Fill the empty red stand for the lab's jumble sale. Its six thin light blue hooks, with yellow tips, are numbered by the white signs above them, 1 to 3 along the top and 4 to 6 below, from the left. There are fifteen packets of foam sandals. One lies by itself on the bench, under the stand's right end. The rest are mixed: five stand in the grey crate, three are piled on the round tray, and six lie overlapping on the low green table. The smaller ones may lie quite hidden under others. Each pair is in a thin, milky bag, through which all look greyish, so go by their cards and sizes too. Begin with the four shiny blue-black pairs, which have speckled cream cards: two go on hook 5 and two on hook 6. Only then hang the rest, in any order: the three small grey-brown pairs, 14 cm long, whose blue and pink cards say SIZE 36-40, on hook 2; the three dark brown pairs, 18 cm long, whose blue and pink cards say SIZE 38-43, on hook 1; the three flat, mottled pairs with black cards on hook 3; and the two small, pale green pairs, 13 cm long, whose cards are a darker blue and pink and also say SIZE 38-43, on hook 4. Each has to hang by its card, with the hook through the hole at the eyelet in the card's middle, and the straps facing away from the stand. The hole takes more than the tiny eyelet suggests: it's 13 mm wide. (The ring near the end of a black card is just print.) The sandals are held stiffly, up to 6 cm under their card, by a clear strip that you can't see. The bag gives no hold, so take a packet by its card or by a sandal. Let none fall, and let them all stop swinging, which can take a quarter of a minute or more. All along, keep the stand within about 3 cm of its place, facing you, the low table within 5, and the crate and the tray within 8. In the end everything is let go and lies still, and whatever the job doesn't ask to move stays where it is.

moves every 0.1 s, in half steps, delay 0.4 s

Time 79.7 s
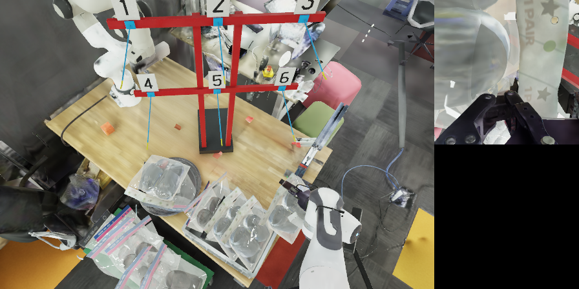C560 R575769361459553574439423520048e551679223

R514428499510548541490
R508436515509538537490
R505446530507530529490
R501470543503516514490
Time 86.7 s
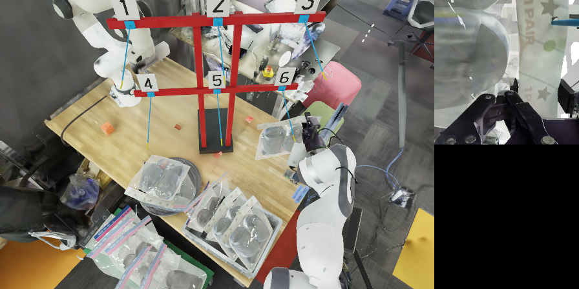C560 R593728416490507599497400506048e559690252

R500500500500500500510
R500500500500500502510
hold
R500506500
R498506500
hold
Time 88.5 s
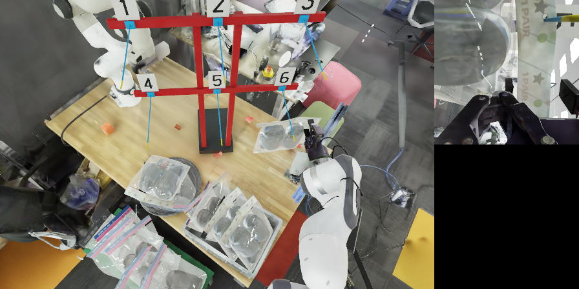C560 R595727400491506599498400506057e556684239

R442586401476478485500
R438592417473474484500
R436598436473470482500
R438598441473470482500
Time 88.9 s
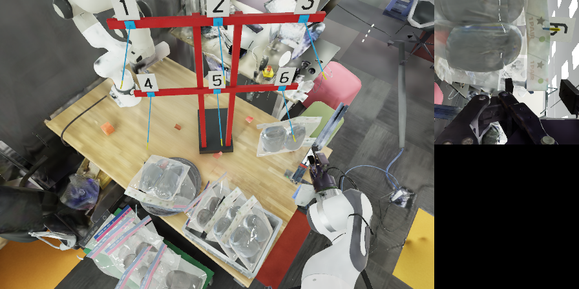C560 R592735372485514598491401512057e550678219

R441596447472470486500
R443598446472472486500
R443602444472470488500
R443606444470470489500
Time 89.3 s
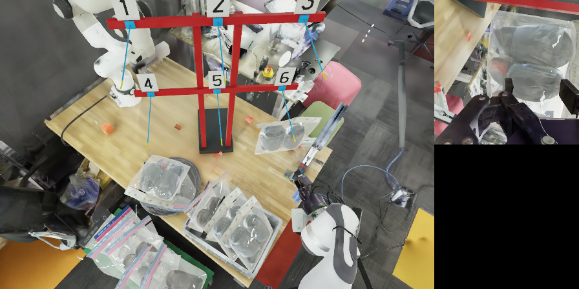C560 R579755358469535588473408527057e547678212

R445610444469468493500
R445610444470468495500
R450600455474476502500
R455590470479484507500
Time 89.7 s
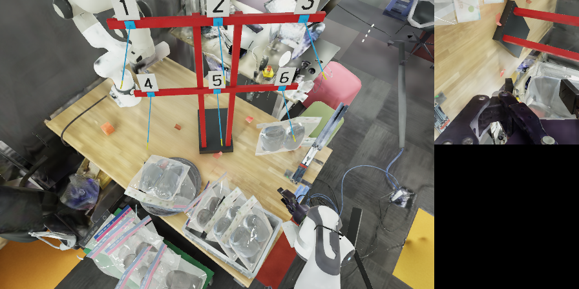C560 R566777346455555571458417537057e547678214

R463562499491492506500
R470546520
R484518520
R493506506
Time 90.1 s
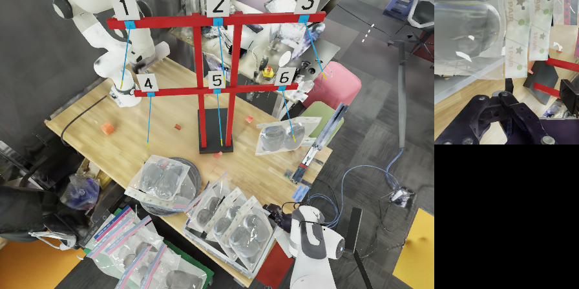C560 R555798337444565551451424543057e550679223

R504496499
hold
hold
hold
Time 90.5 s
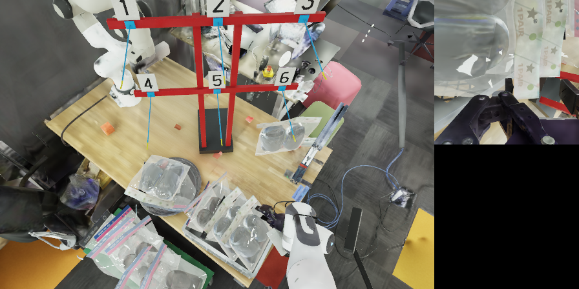C560 R551804340442565549451424543057e552680230

hold
hold
hold
hold
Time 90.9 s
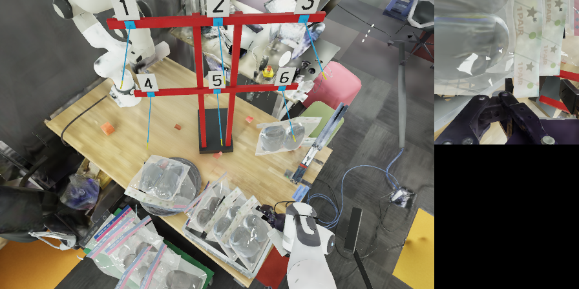C560 R552804340443565549451424543057e552680231

R483518515495500495500
R466534529491502488500
R448556546490502486500
R445564553493502489500
R467556541497502495500
R479540532
R486522520
R485520516
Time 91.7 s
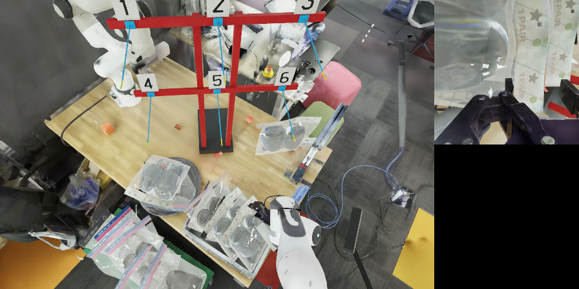C560 R542813346448572545446431548057e551682237

R492516510
R498506507
hold
hold
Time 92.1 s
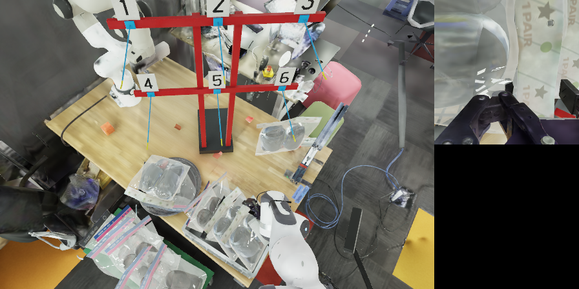C560 R538819351449573545446432549057e552686246

hold
R500502502500500500460
R500502500500500500460
R500502500500500500460
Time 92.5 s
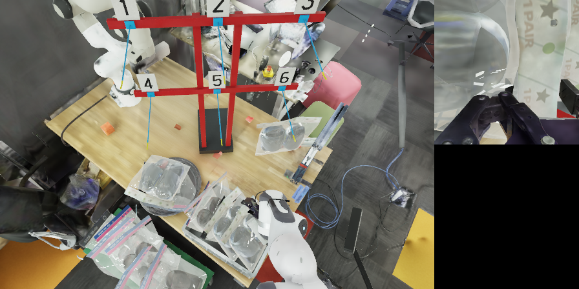C560 R538820351449573545445432549057e552686247

R500502502500500500460
R500502502500500500460
R500502500500500500460
hold
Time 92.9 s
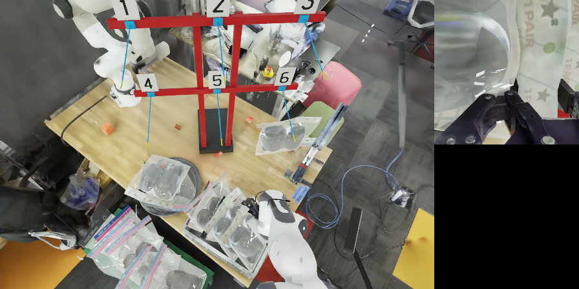C560 R538820351449573545446432549048e552686247

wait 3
R497482503
R491464506
R484436512
R481420513
R480412511
R480410509
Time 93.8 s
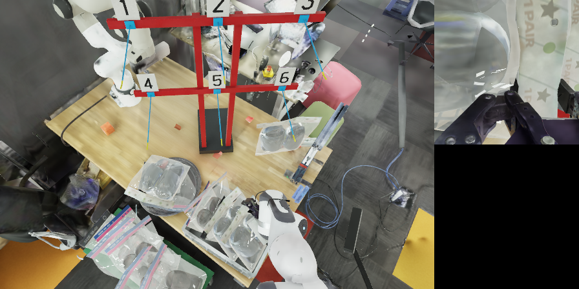C560 R538818352449573546445432548048e551686245

R482420509
R482430509
R487450507
R493462504
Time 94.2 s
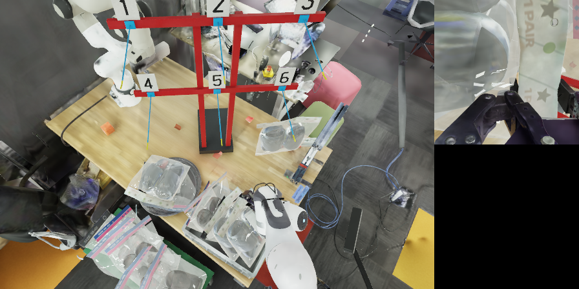C560 R534801356449573546445431548048e548682237

R496482499
R498492499
R500496498
R500496498
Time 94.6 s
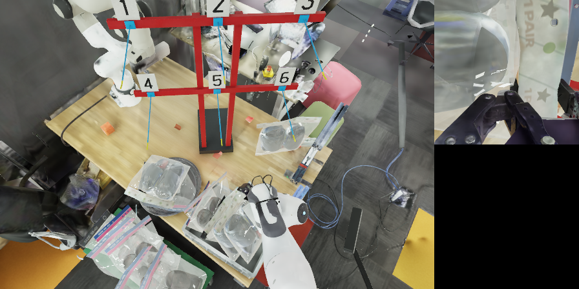C560 R531790358449573546445432548048e547680231

R500496498
R500496498
hold
hold
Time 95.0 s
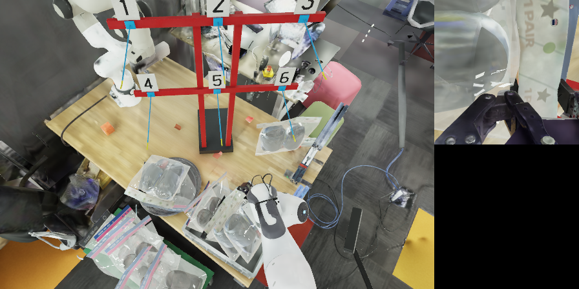C560 R531789358449573545445432549048e547680230

hold
hold
R518486506503506503490
R538474511507512504490
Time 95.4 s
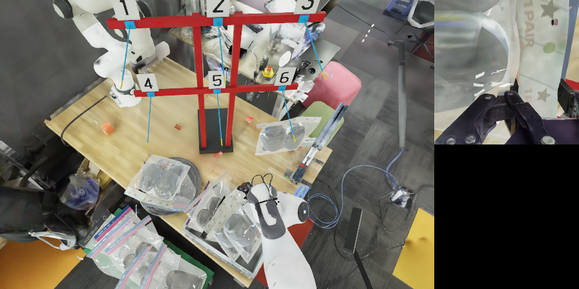C560 R531789357449573545446432549048e547680229

R566452518514520507490
R582442521517526508490
R598430521520532507490
R606422521523534509490
R610418518523534509490
R610418518523534511490
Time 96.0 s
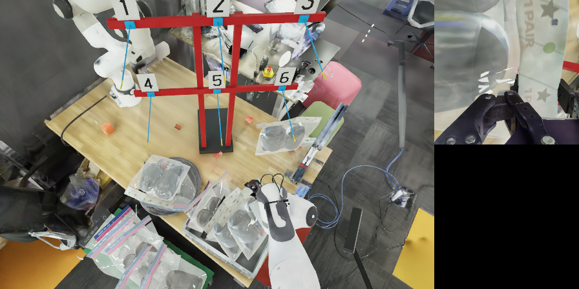C560 R543780361453567558456426550048e547679225

R609418516523534509490
R607416514525534508490
R607414514525534508490
R606412519525532508490
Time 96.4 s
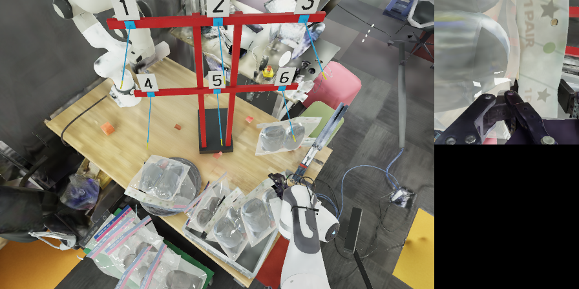C560 R567763364466553578474415547048e547678219

R580430538518524506490
R555446556512518505490
R521478561505508503490
R505494552
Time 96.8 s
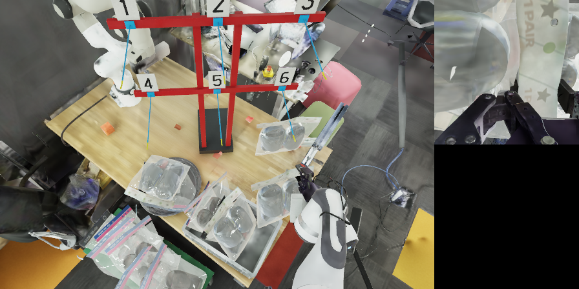C560 R589744367484537592490407535048e548678217

R498500525
R502498510
hold
hold
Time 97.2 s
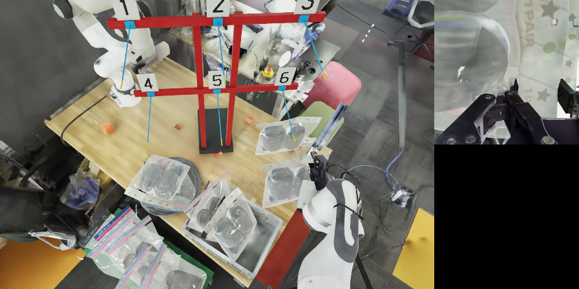C560 R595737377489531594495405531048e550679222

hold
R501484506504502501490
R503466512506502500490
R502448524510500500490
R500446533513500501490
R499470537509500502490
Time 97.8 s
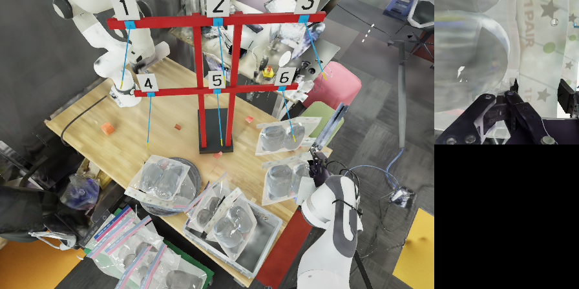C560 R595736378490530595495405530048e551679224

R501494537
R500504523
R500498508
hold
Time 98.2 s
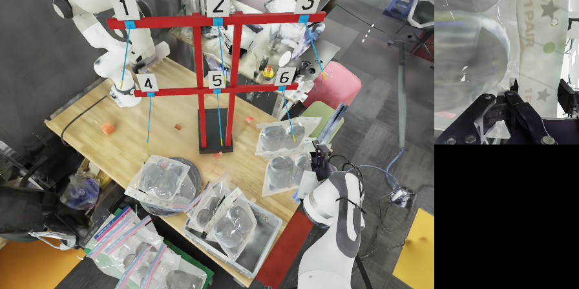C560 R595726384490523597496403522047e551679225

hold
hold
hold
hold
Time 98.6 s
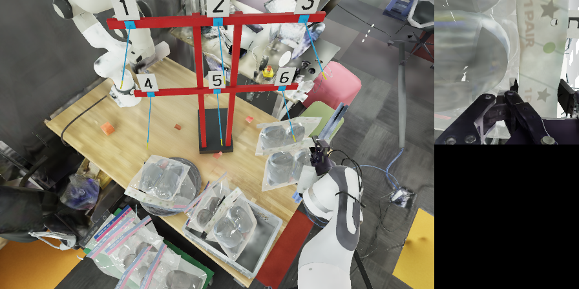C560 R595726387490523597496403523047e552680228

R499502513
R498500523
R498502533
R500504533
R500506531
R499506529
R499506529
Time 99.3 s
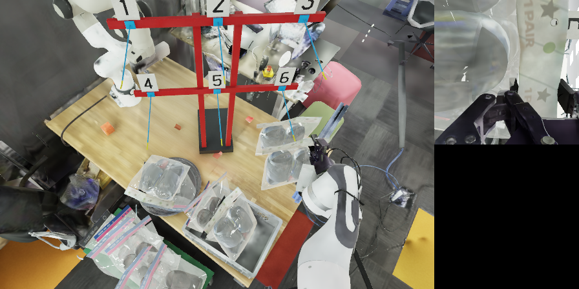C560 R595727390490523597496403523047e553680230

R499502529
R501500518
R502500508
hold
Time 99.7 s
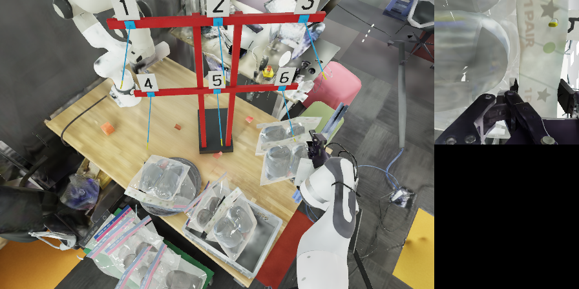C560 R594728395489523597496403523047e554682235

hold
hold
hold
R500498500500500500514
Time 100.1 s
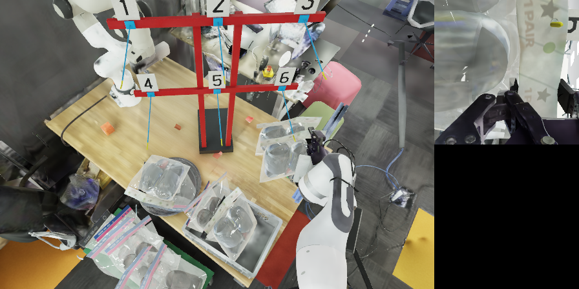C560 R594728398490523597496403523047e555683238

R500498500500500500510
R500500500500500500510
hold
R500506500
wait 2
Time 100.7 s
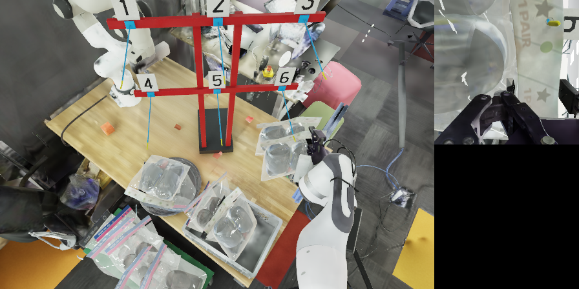C560 R594727398490523597496403523057e555683238

hold
hold
hold
hold
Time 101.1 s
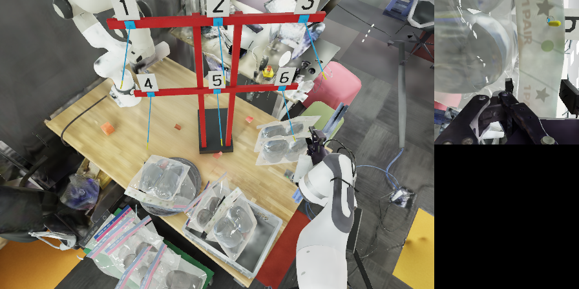C560 R594728398490523597496403523057e555683238

R502500475
R504500450
R505498404
R505496379
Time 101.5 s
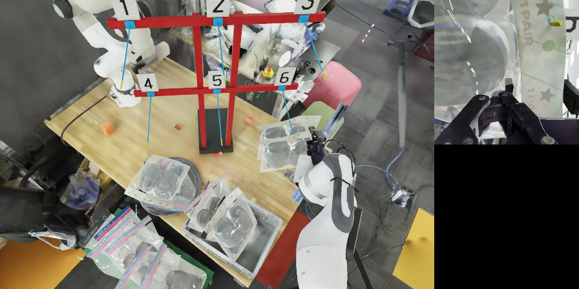C560 R594728398490523597496403523057e554682236

R480538381495484495500
R452576401487470491500
R431612439480460493500
R426610461480458493500
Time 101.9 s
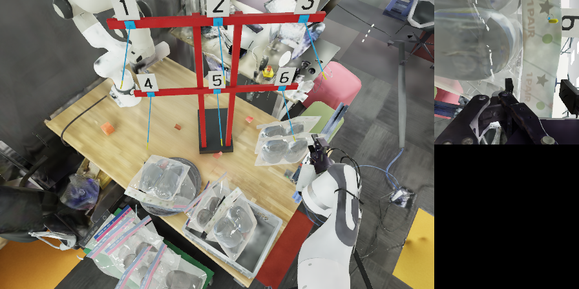C560 R596728382490524597496403523057e552680227

R421606474478456495500
R426608477476458496500
R426602477477458498500
R426600475477458498500
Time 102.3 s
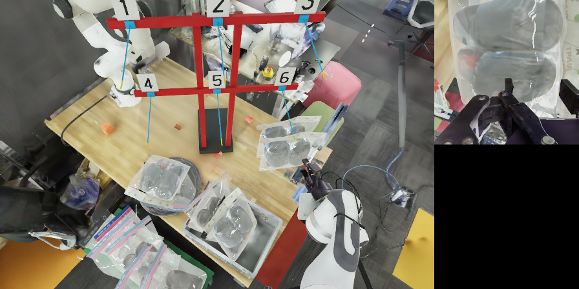C560 R585744368471533590484406530057e550678217

R423600474475458498500
R425598473475460498500
R423594472475462500500
R425592471477464500500
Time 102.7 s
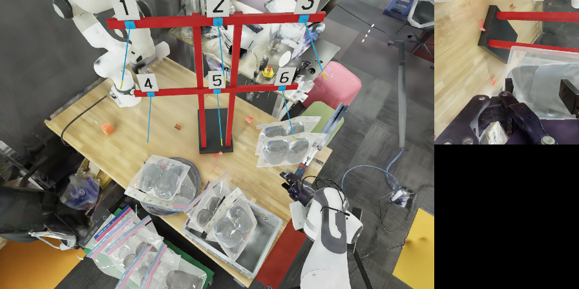C560 R567769362444550567469413538057e553680227

R424588478480470501500
R422584486482474501500
R438562501492486500500
R456540513
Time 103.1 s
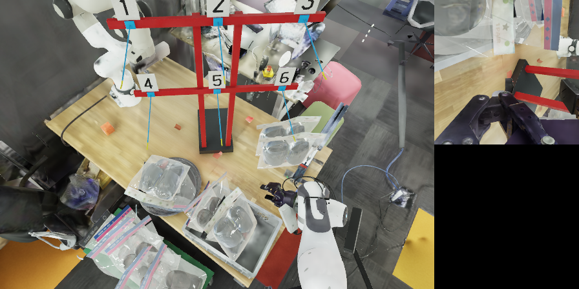C560 R550790355429559538456421542057e556684239

R482512511
R492504502
hold
hold
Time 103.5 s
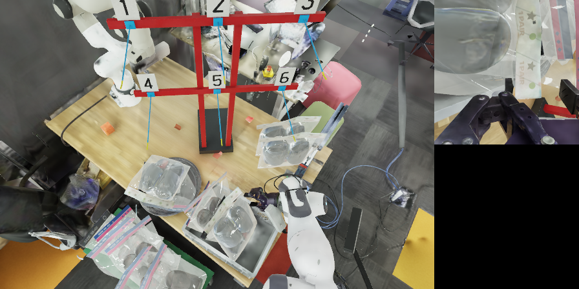C560 R537804355425561526452424543057e557688249

hold
hold
R479516505
R458532513498500499500
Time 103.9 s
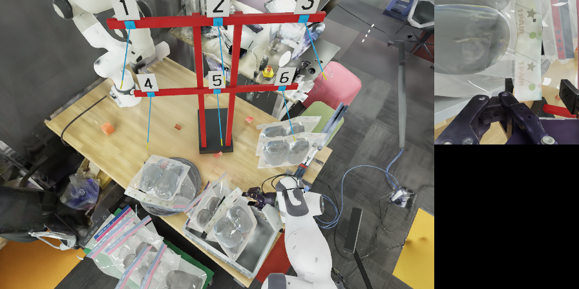C560 R536804355426562526452424543057e556689250

R437554522
R433558529
R451544525
R467532517
R480516511
R480516509
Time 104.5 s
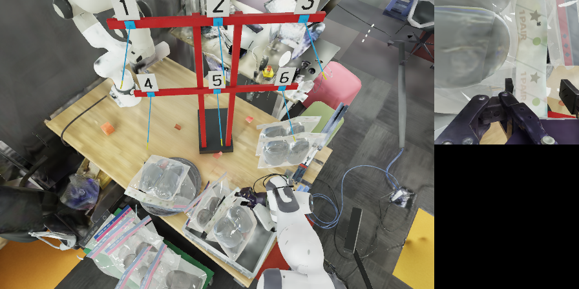C560 R525813358426562525451424544057e555691255

R489512507
R497504505
hold
hold
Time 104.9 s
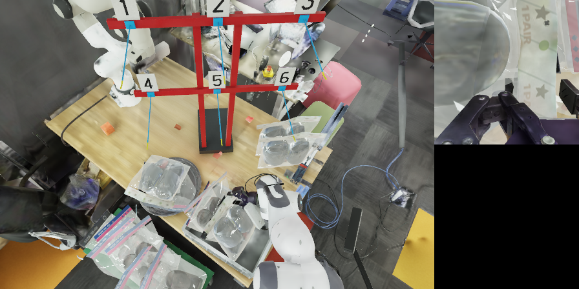C560 R519818361426562525451424544057e554694259

hold
R500500498500500500460
R500500498500500500460
R500500498500500500460
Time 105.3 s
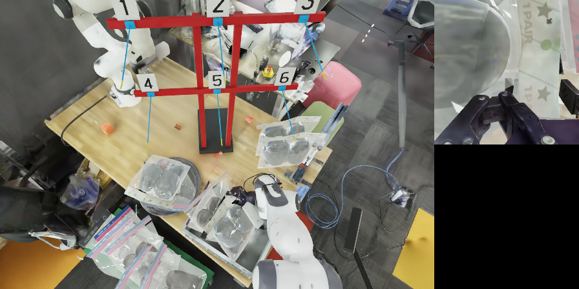C560 R519819361426562525451424544057e554695260

R500500500500500500460
R500500500500500500460
R500500500500500500460
hold
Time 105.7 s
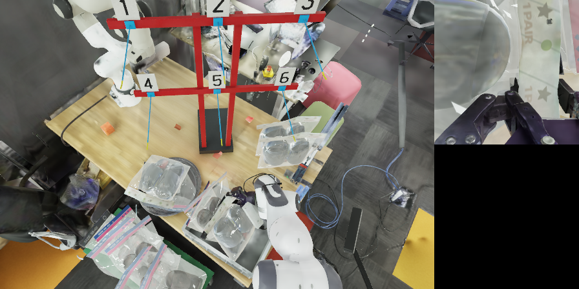C560 R519819361426562525451424544047e554695260

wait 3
R500482500
R500464500
R500434500
R500420498
R501412496
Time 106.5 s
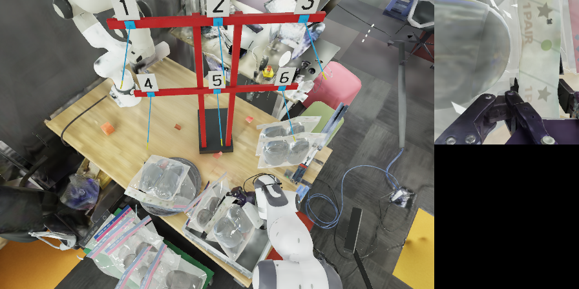C560 R519818361426562525451424543047e553694259

R501410496
R501418498
R502428500
R502452500
